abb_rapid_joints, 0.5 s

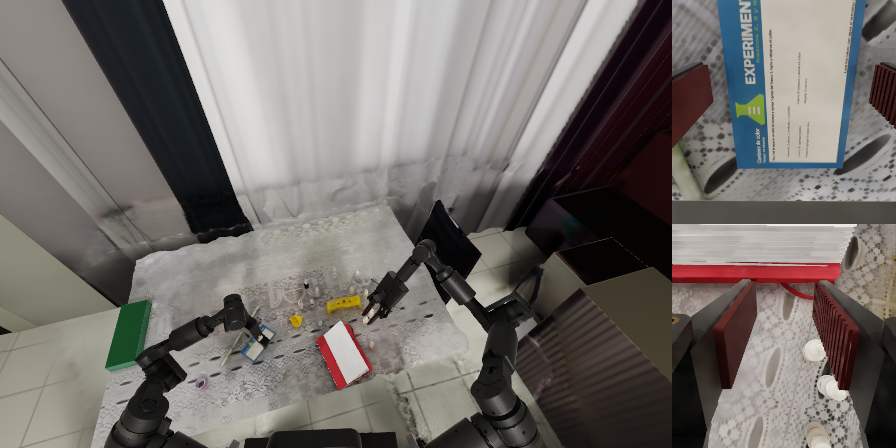R joints -50 47 78 -89 95 100 -67, 433 -167 145, -23 49 -84, 91 43 0, 34. L joints 45 65 -55 -101 -57 106 -36, 408 301 16, 0 -1 -100, -56 -83 1, 86. Camera -74 -48 1244, 68 0 -73, -4 -100 -3
T_ROB_R: MoveAbsJ [-49.7,47.1,78.3,-88.7,95.4,100.3,-67.0], vmax, fine, tool0;
T_ROB_R: g_MoveTo 34.2;
T_ROB_L: MoveAbsJ [44.5,64.5,-55.1,-101.2,-56.9,105.8,-36.3], vmax, fine, tool0;
T_ROB_L: g_MoveTo 85.6;

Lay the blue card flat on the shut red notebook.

T_ROB_R: MoveAbsJ [-49.6,47.4,77.9,-88.7,95.1,100.3,-66.6], vmax, fine, tool0;
T_ROB_R: g_MoveTo 35.8;
T_ROB_L: MoveAbsJ [45.3,64.6,-55.1,-100.1,-56.5,104.8,-35.2], vmax, fine, tool0;
